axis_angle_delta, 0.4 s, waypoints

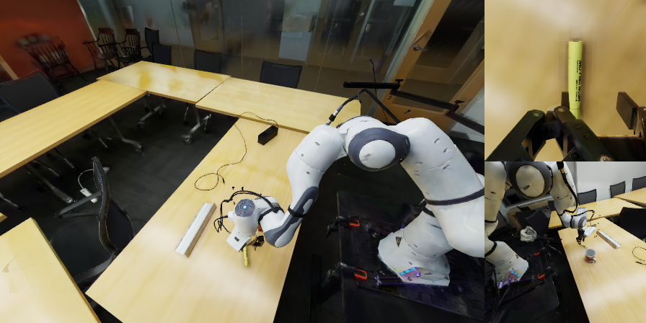R 579 83 66, -3 -2 -100, -94 -33 4, 54. Camera 494 433 978, 21 -68 -70, -96 -28 -1

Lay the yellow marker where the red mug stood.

position: 1.4 0.5 -3.6; rotation: 0.42 -0.88 0.24 2.0; gripper: 5.4
